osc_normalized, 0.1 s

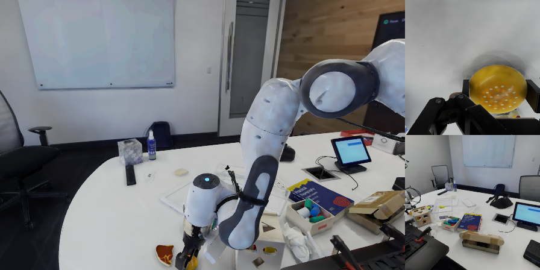R 388 481 17, 13 11 -99, -65 76 0, 68. Camera -157 618 681, 89 -28 -35, -29 -96 3

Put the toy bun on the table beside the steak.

[0.003, 0.005, -0.011, 0.000, 0.000, 0.000, 0.36]
